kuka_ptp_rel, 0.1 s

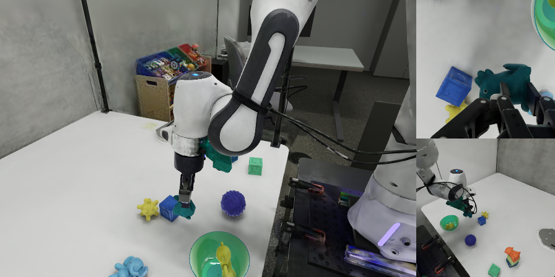R joints -12 21 21 -141 -12 165 2, 485 108 163, 7 8 -99, -31 95 5, 26. Camera 256 533 642, 31 -80 -51, -93 -36 0

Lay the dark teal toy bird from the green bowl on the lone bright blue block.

PTP_REL {A1 -2.15, A2 1.32, A3 0.83, A4 1.55, A5 0.61, A6 -0.41, A7 -2.20}
GRIP(0.0)
